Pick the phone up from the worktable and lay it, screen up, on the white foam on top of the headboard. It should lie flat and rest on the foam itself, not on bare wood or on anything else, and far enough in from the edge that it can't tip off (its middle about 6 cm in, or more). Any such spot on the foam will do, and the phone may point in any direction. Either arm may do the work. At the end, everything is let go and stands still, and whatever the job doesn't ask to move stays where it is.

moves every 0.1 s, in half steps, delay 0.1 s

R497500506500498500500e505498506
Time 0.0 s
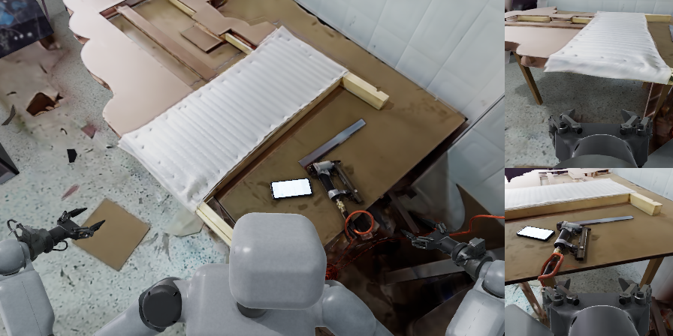C561 R645765341461559571588502547090e620740216 L364764350543558569585500448090e378736225

R484496526500490498500e518490518
R466494551499482494500e538480539
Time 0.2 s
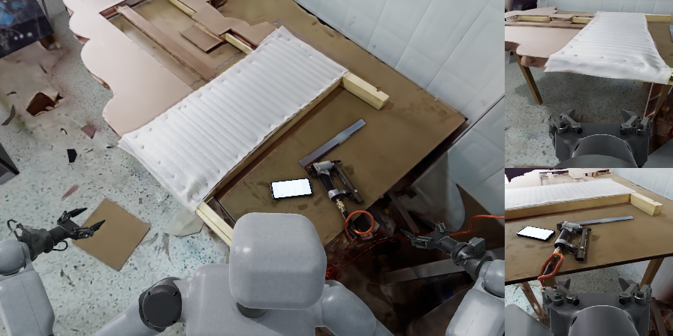C561 R644764342461559570588501548090e621740217 L364764350543558569585500448090e378736225

R447492575497472492500e554468561
R426492591497464490500e564458585
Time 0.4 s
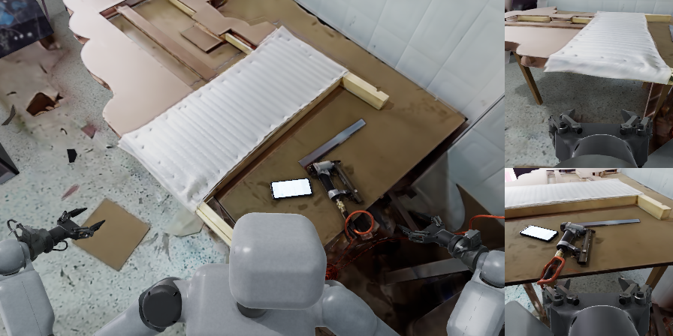C561 R640764348457560567584499554090e625738221 L364764350543558569585500448090e378736225

R407492603497458490500e570448604
R387496609495452488500e567440624
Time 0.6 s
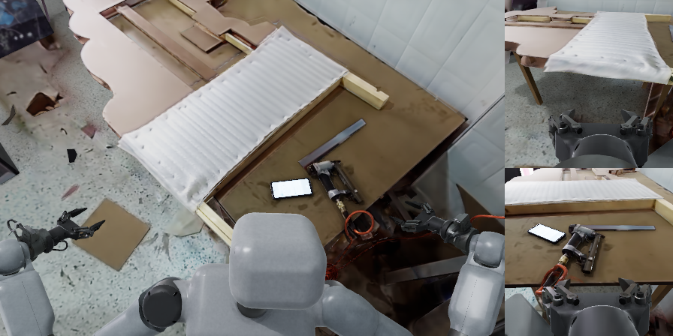C561 R632763357451562561576497565090e631733230 L364764350543558569585500448090e378736225

R371504608493448487500e561434643
R355508603493446485500e548430654
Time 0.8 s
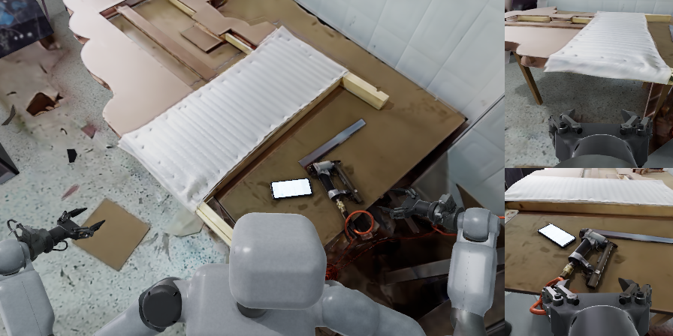C561 R621762368444565551564495577090e637727242 L364764350543558569585500448090e378736225

R345516590493446485500e531428662
R338522575493446485500e513428664
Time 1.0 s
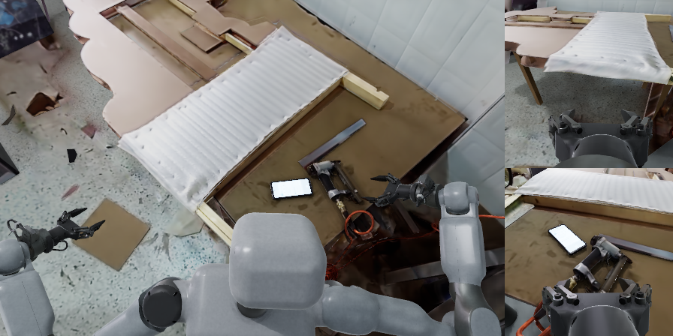C561 R607763378439569539548494587090e642720258 L364764350543558569585500448090e378736225

R339532559491446485500e495434665
R341536544491448485500e478436659
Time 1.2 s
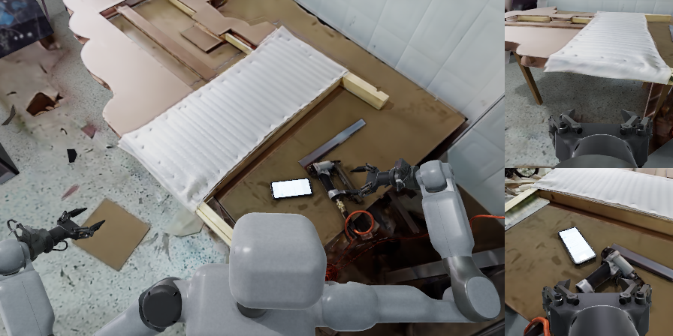C561 R591766384436573525531494595090e642714274 L364764350543558569585500448090e378736225

R354536531493454485500e465440646
R367534518495458486500e457448628
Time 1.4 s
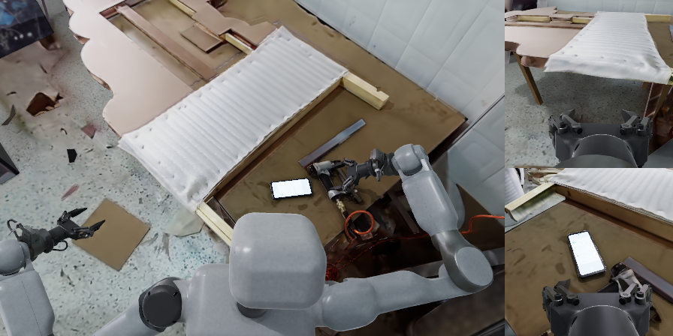C561 R575769388436576512514496599090e640708289 L364764350543558569585500448090e378736225

R386532508495464486500e454456611
R406528502495470488500e454466590
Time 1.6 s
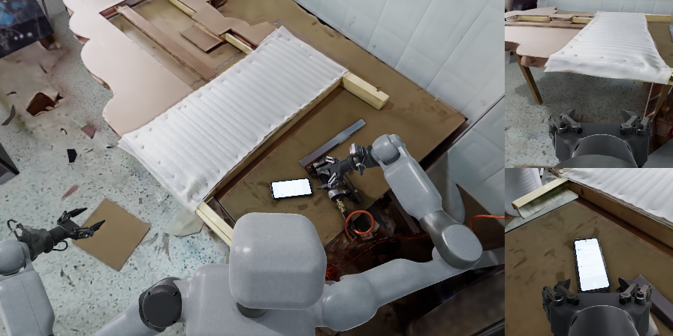C561 R563773390439579502500497600090e636703301 L364764350543558569585500448090e378736225

R430522498495478492500e462476568
R460516498497488494500e475488538
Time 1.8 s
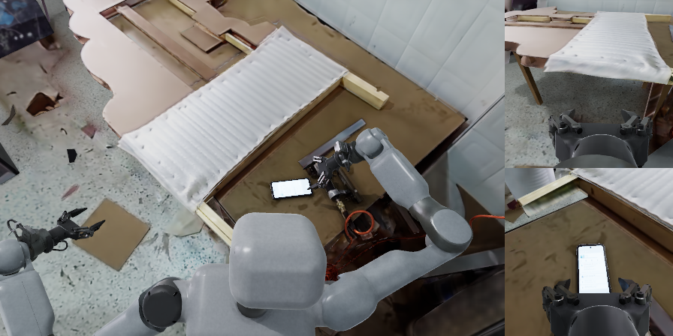C561 R554775390442581495490499599090e632700309 L364764350543558569585500448090e378736225

R486508499e489496515
R498504500
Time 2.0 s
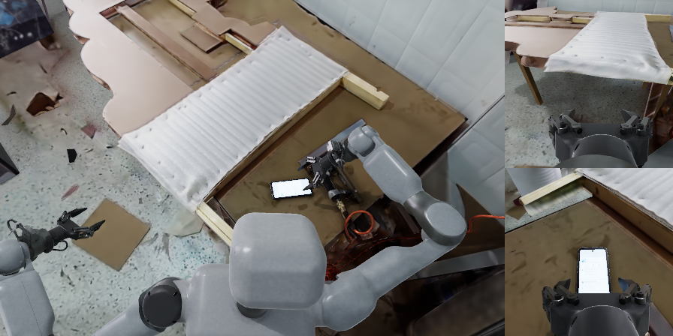C561 R551776390443582493487500599090e630699312 L364764350543558569585500448090e378736225

hold
hold
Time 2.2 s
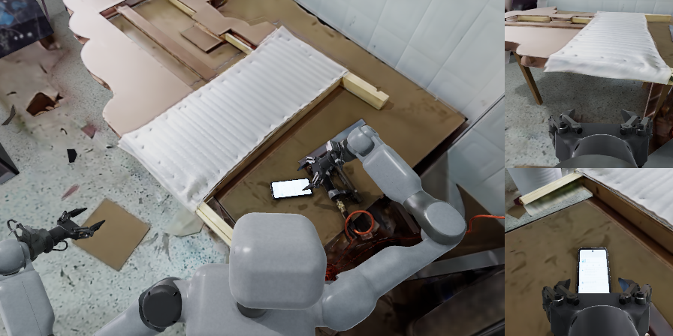C561 R551776390443582492487500599090e630699312 L364764350543558569585500448090e378736225

hold
R492524499
R486548499
R479558492
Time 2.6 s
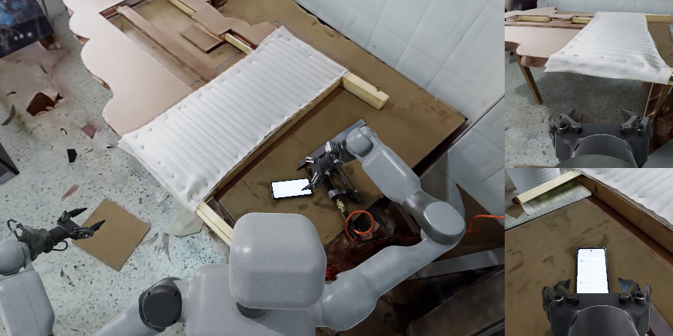C561 R550779390443582493487499599090e630699313 L364764350543558569585500448090e378736225

R479550492
R481540494
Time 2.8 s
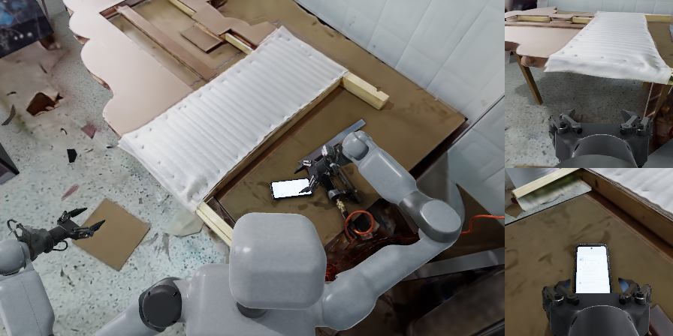C561 R548784390443582493487499599090e629701314 L364764350543558569585500448090e378736225

R486532495
R488526495
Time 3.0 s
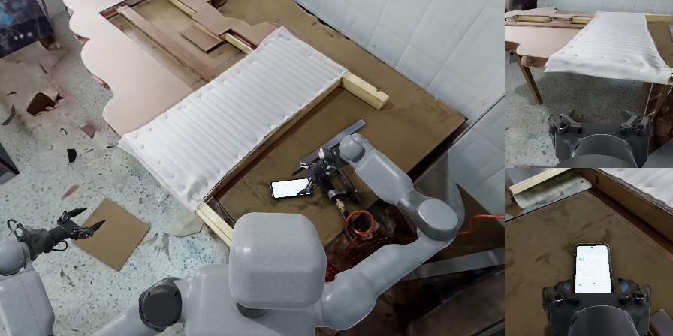C561 R546788390443582493487500599090e629702315 L364764350543558569585500448090e378736225

R490520495
R491518495
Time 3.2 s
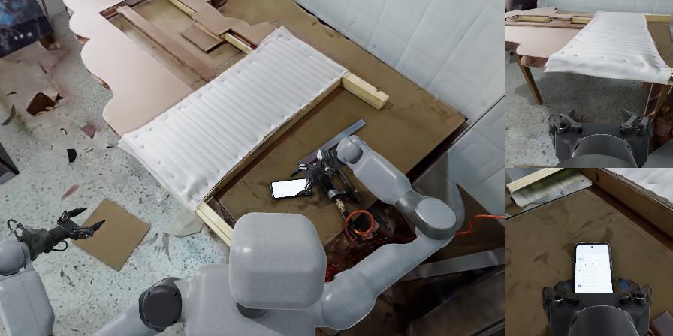C561 R545790389444582493487500599090e628702316 L364764350543558569585500448090e378736225

R494512497
R494510497
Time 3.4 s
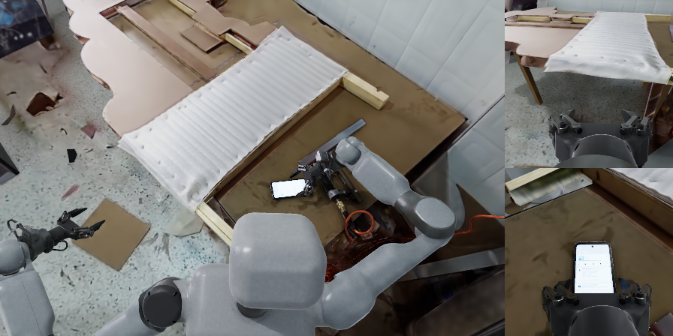C561 R544792389444582493487500599090e628703316 L364764350543558569585500448090e378736225

R494510499
R494512497
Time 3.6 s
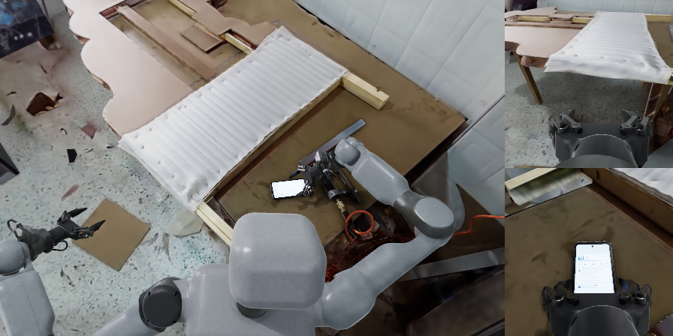C561 R544793389444582493487500599090e628703317 L364764350543558569585500448090e378736225

R496512496
R496510498e496492504
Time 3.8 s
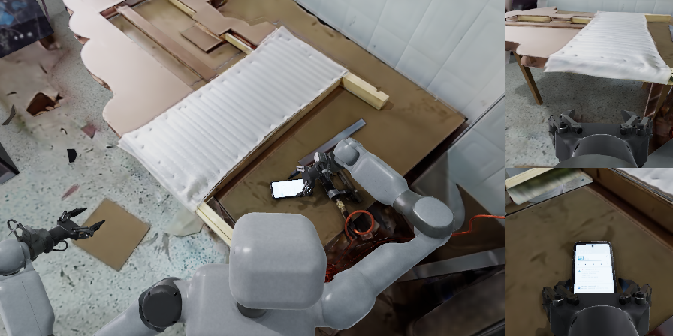C561 R543794389444582493487500599090e628703317 L364764350543558569585500448090e378736225

R496506498e496492504
hold
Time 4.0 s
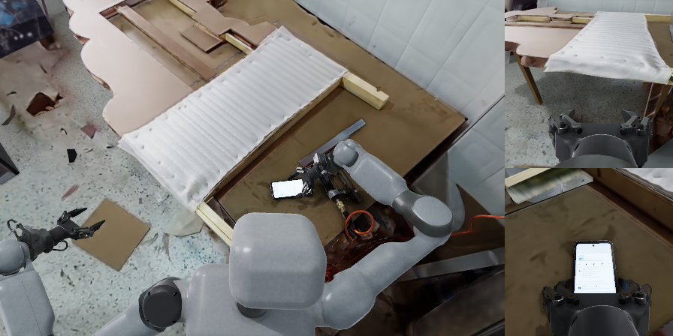C561 R543795389443582492487500599090e627703317 L364764350543558569585500448090e378736225

hold
hold
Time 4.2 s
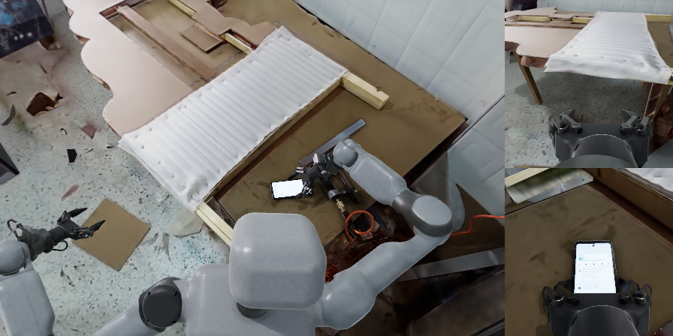C561 R543795389444582492487500599090e627702318 L364764350543558569585500448090e378736225

R500498500500502500460
R500498500500502500460
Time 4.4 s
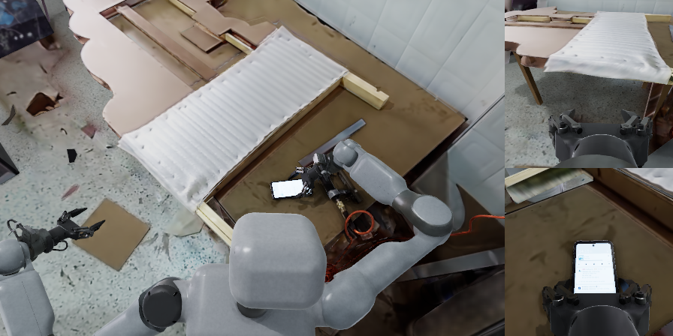C561 R543795389444582492487500599086e627702318 L364764350543558569585500448090e378736225

R502500500500500500460
R502500500500500500460
